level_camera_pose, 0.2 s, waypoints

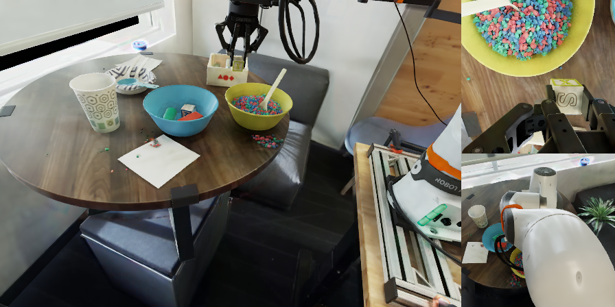R 40 235 654, -1 100 -9, -99 -2 -15, 29. Camera 359, 6 65 76, 100 -9 0
R510559413499600491401498485029

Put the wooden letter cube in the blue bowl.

R498557397502600491401500486000
